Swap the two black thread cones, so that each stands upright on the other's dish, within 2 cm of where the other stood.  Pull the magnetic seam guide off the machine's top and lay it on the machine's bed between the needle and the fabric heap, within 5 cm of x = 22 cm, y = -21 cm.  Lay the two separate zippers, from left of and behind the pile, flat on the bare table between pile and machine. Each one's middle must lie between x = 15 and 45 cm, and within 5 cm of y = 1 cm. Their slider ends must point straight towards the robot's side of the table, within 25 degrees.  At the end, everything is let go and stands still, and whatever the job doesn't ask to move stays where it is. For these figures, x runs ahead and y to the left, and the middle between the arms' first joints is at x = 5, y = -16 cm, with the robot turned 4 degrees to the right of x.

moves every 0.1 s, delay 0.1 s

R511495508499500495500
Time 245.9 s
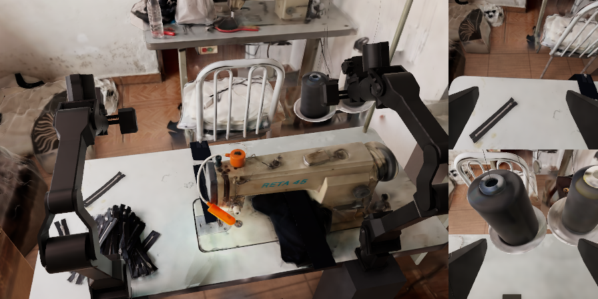C544 R579650460485561578598501519087 L423656430490565576599499515085

R522490515499499491500
R534483524499499486500
R540480528499498484500
R534483524499499486500
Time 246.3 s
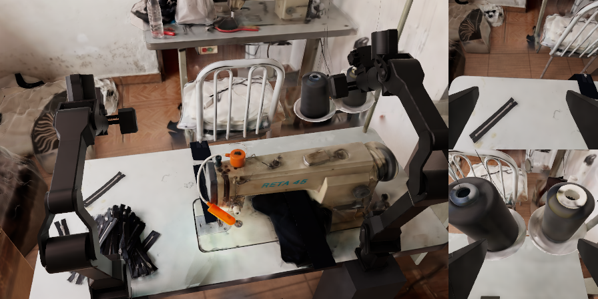C544 R591646469494564576597485520086 L423656430490565575599499515085

R525487517499499489500
R511494509499499495500
R504497503
hold
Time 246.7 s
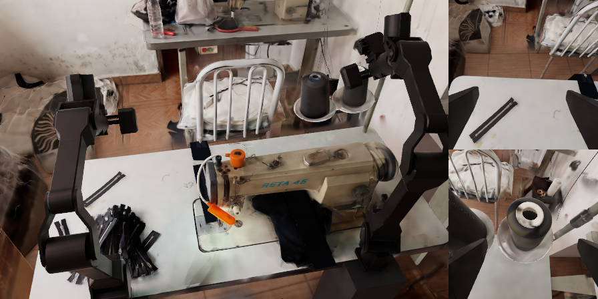C544 R598643473500566575595476522086 L423656430490565575599499515085

hold
hold
R500507510
R500515519
R500523526
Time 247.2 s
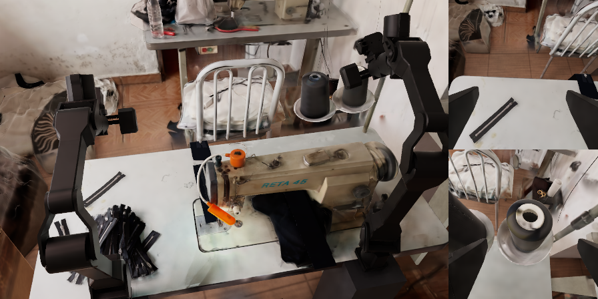C544 R598646477499565576595476522086 L423656430490565575599499515085

R500525528
R501522524
R501518520
R500510511500500500460
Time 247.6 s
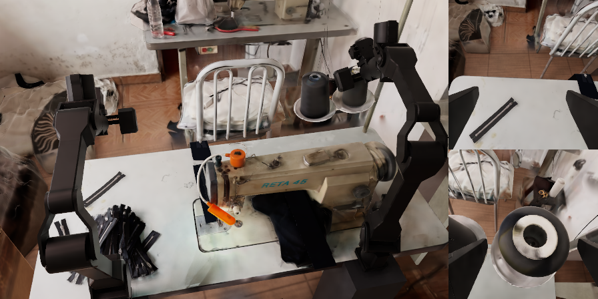C544 R598654486499566575595476522086 L423656430490565575599499515085

R500504504500500500460
R500500500500500500460
R500500500500500500460
R500499500500500500460
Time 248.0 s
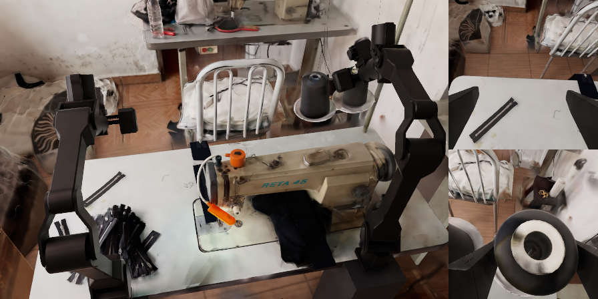C544 R598655487499566575595476522059 L423656430490565575599499515085

R500500500500500500460
R497485497
R495472493
R493459490
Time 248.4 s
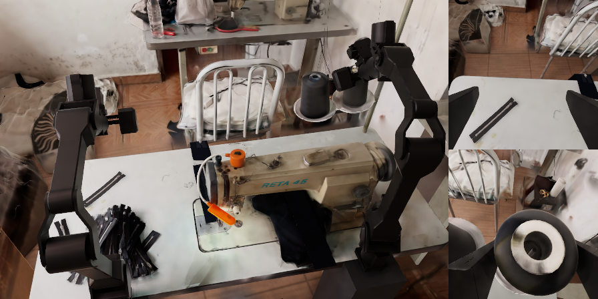C544 R597651486499566575595477522059 L423656430490565575599499515085

R492455488
R492461490
R494468492
R497484496
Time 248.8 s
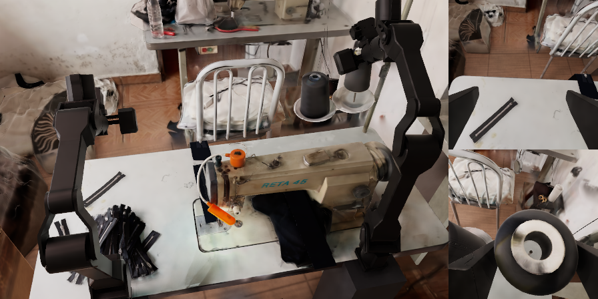C544 R594635482499566575595476522059 L423656430490565575599499515085

R499495499
hold
hold
hold
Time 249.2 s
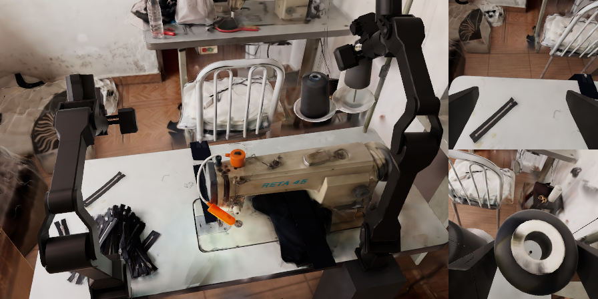C544 R594634482499566575595476522059 L423656430490565575599499515085

hold
R501497485500498500490
R501494470500496500490
R499493453500494500490
R495495443499492500490
R483501444498491500490
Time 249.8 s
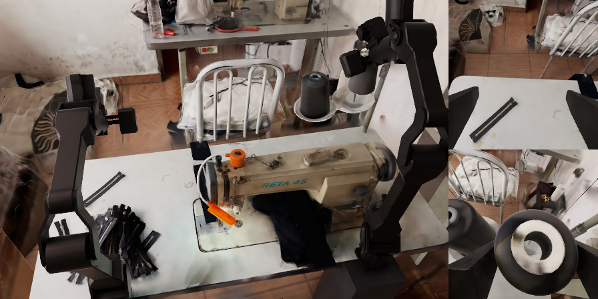C544 R593632465494566575593477529059 L423656430490565575599499515085

R473504450499490500490
R459508464498491500490
R451508474497492500490
R444507483498493500490
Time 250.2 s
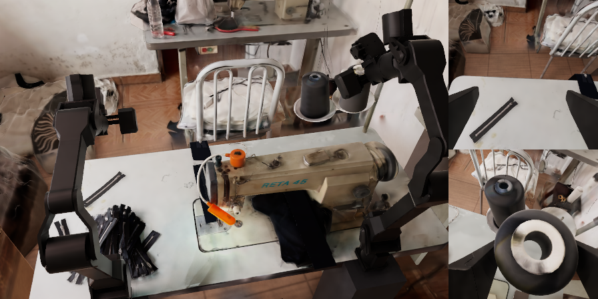C544 R578634449484568571588477542059 L423656430490565575599499515085

R442505487499494500490
R439505490501495500490
R438506492502495500490
R439513499502495500490
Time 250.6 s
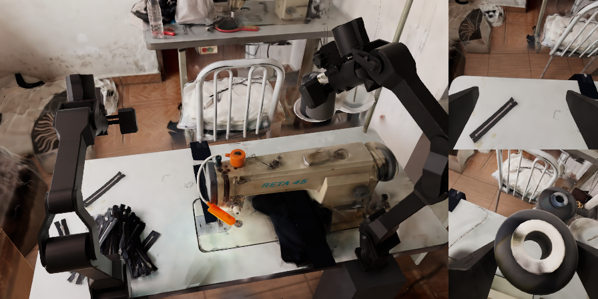C544 R554636444478568570584477548059 L423656430490565575599499515085

R440518505502496501490
R450527519
R458534529501499500490
R471540538
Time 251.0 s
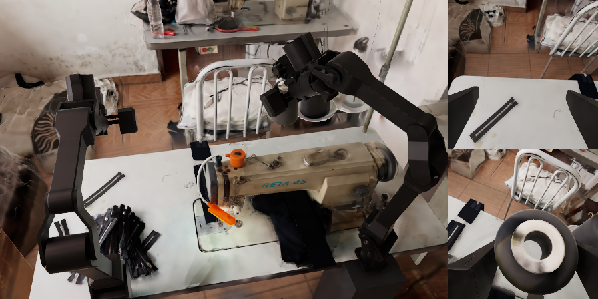C544 R533646451475566571583477551059 L423656430490565575599499515085

R477543541
R484546541
R487549537
R492553527501500500490
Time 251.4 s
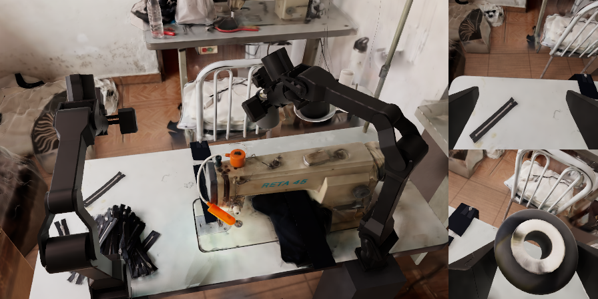C544 R526665466475566571583476551059 L423656430490565575599499515085

R495554520
R498554510
R500554503
R501545500
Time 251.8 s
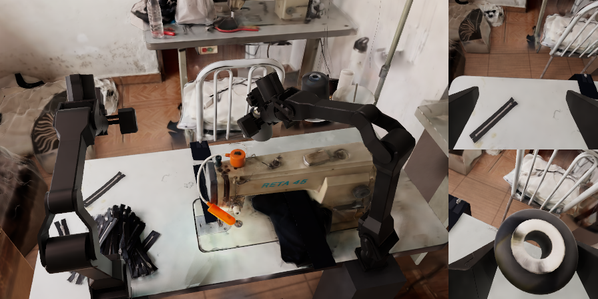C544 R525687471475566571583476551059 L423656430490565575599499515085

R500535500
R499522501
R500514500
R500506500
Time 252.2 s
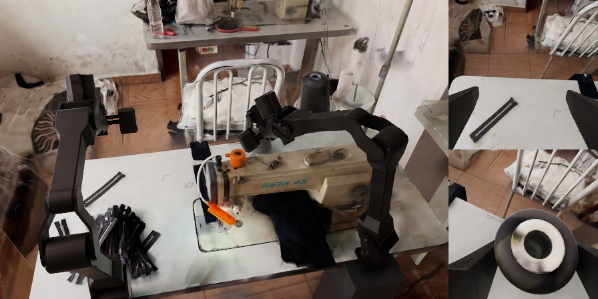C544 R525698471475566571583476551059 L423656430490565575599499515085

hold
hold
hold
R500501500500500500528
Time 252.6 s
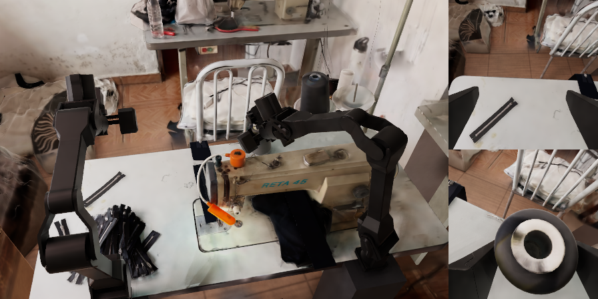C544 R525698471475565571583476551059 L423656430490565575599499515085

R500500500500500500528
R500500500500500500527
R500499500500500500507
R501485497
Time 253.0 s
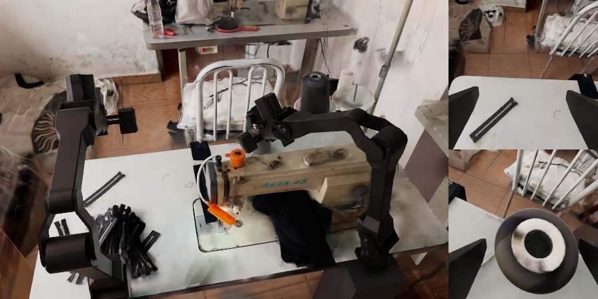C544 R525698472475565571583476551087 L423656430490565575599499515085

R502470494
R503450491
R505440489500501502500
R511438484499504505500
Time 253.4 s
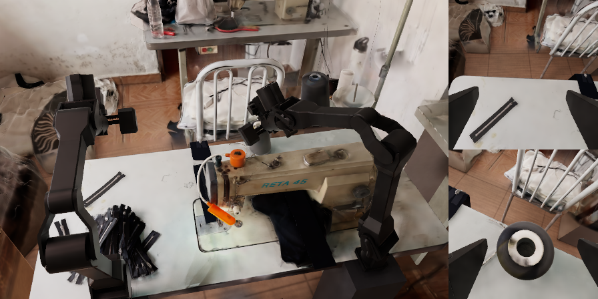C544 R526681468475566571583476551086 L423656430490565575599499515085

R516439481499507507500
R524444477499511509500
R529448475499513512500
R535457478500511511500
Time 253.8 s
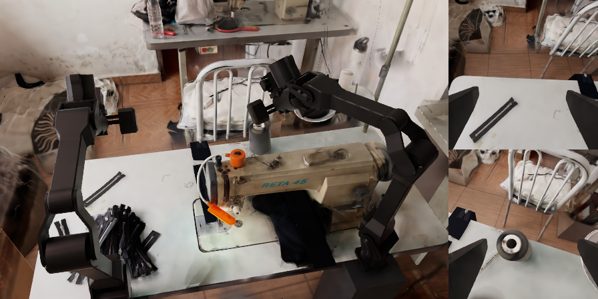C544 R534658460477564574591487540086 L423656430490565575599499515085

R538464483501509509500
R544475493505504504500
R549483502507501500500
R550495513509497494500
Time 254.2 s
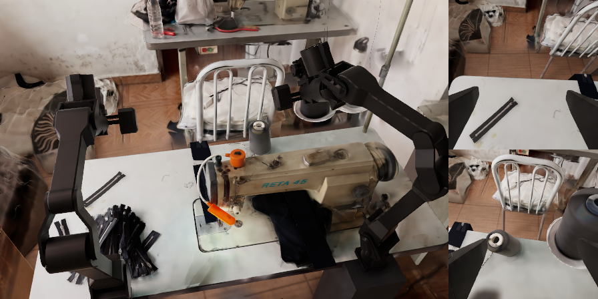C544 R551647457479558579595492532086 L423656430490565575599499515085

R548502519510494491500
R538504519509494491500
R529503516507495493500
R514501508504498497500
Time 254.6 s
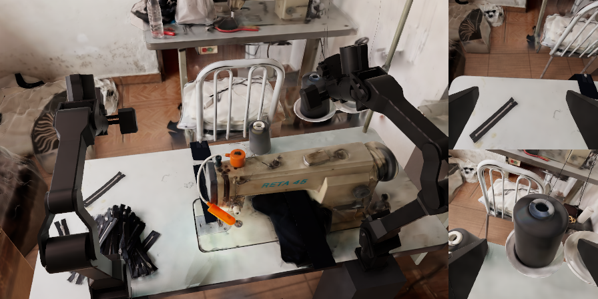C544 R567648464479551583591478536086 L423656430490565575599499515085

R505500503
hold
hold
hold
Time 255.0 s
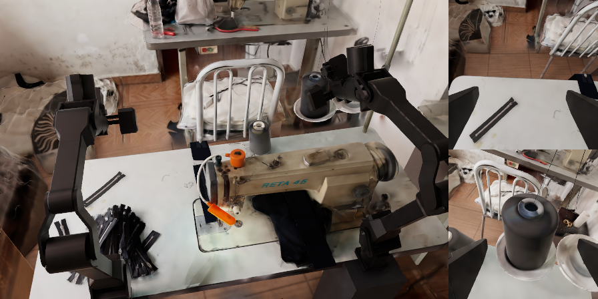C544 R569648465478550584590477537086 L423656430490565575599499515085

hold
R497505510
R495511520
R493517529
R493519531
R493517528
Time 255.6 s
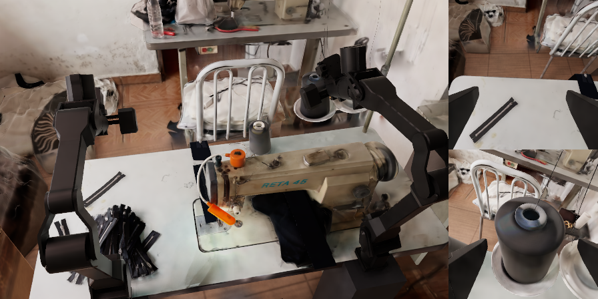C544 R566654475479550584590477537086 L423656430490565575599499515085

R495513522
R497506512500500500460
R498502504500500500460
R499500500500500500460
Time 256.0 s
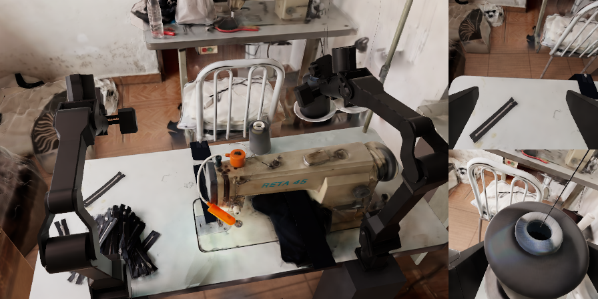C544 R565658480478550584590477537075 L423656430490565575599499515085

R500500500500500500460
R497486498500500500460
R494472496
R492457494
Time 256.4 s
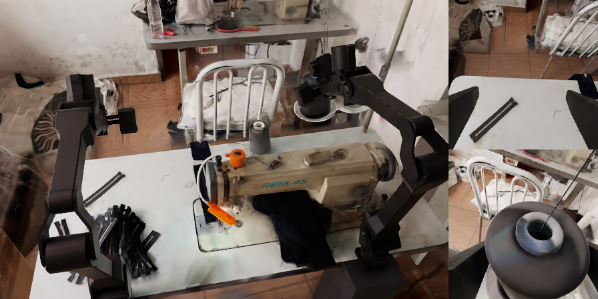C544 R564653480479551583590477537075 L423656430490565575599499515085

R491452493
R492458494
R494466496
R496482498
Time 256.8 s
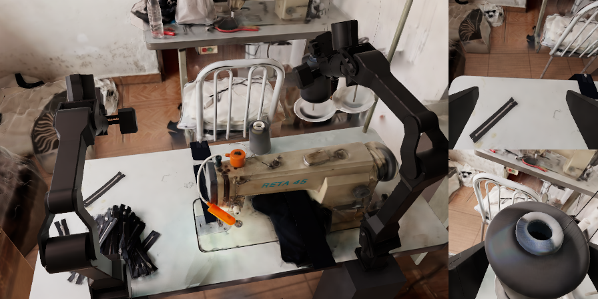C544 R561638478478551583590477537075 L423656430490565575599499515085

R499494499
hold
hold
R500498500
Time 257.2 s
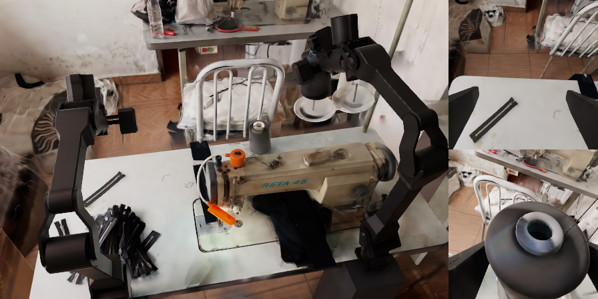C544 R560637477479551583590477537075 L423656430490565575599499515085

R500498500
R500498500
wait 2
R514498507501504500490
R529496514500508500490
R548495520500513500490
R558494521500515500490
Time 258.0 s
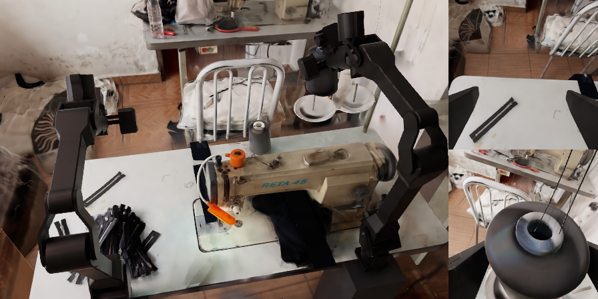C544 R571635482487550585593477528075 L423656430490565575599499515085

R554497517500513500490
R544498513500511500490
R531509508500507500490
R525519507500505500490
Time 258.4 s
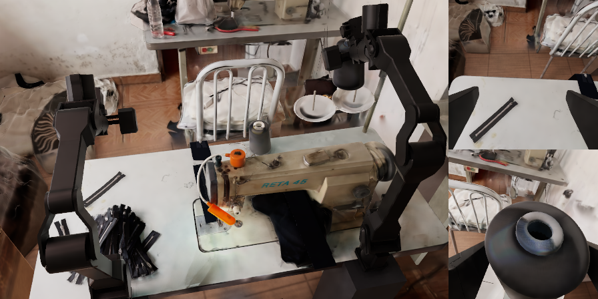C544 R590634488501550587597477512075 L423656430490565575599499515085

R517534505
R512540504
R508540503
R508535503
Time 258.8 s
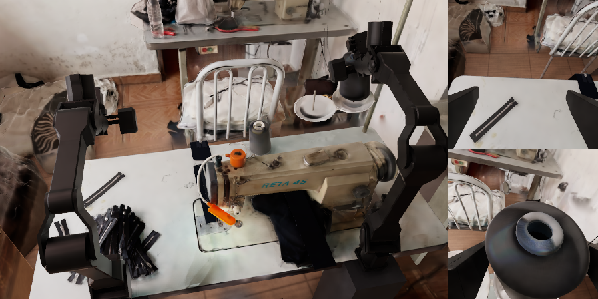C544 R596649490503550586597478510075 L423656430490565575599499515085

R505524501
R503515501
R501506500
R501503500
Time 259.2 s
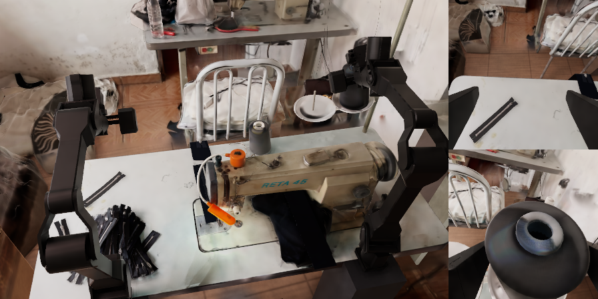C544 R597655491503549587597477510075 L423656430490565575599499515085

R499502500
R499502500
R500502500
R500503500
R500503500
hold
R500501499499500500514
R500501499499500500512
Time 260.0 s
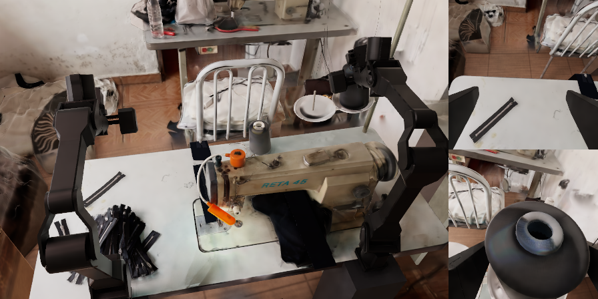C544 R597655491503549587597477510075 L423656430490565575599499515085

R500493486500500500511
R499486473
R497479464
R496478462
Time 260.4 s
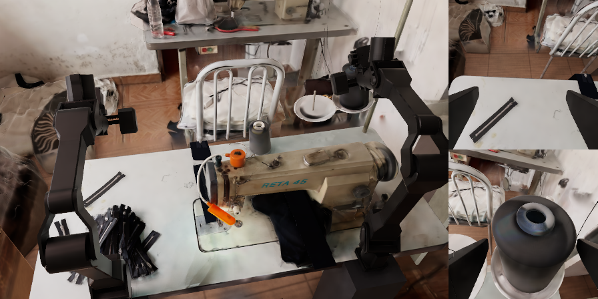C544 R596651482502550587597477511084 L423656430490565575599499515085

R487482469498498500500
R479487477497496500500
R467492487497494500500
R460495492496493500500
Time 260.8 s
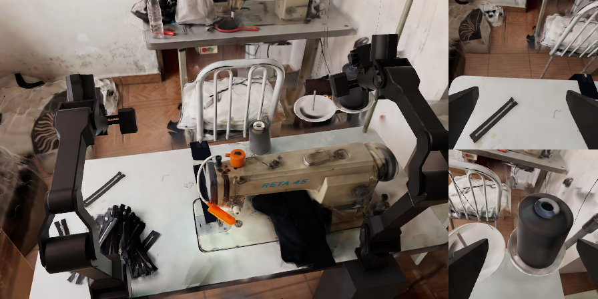C544 R589645472498552585596477516084 L423656430490565575599499515085

R448497491495490500500
R440497487494489499500
R437496482494488498500
R438497478495488498500
